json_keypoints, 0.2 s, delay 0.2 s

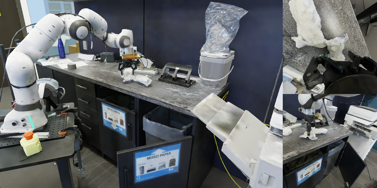R 618 383 51, -2 -1 -100, -100 -2 2, 88. Camera 315 -1036 493, 26 88 -39, 96 -28 0
{"arm": {"points": [620.7, 383.9, 171.3, 671.9, 383.4, 50.2, 564.3, 381.6, 52.5]}}

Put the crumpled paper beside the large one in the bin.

{"arm": {"points": [623.0, 384.8, 150.4, 676.7, 385.4, 30.3, 569.1, 384.0, 30.4]}}
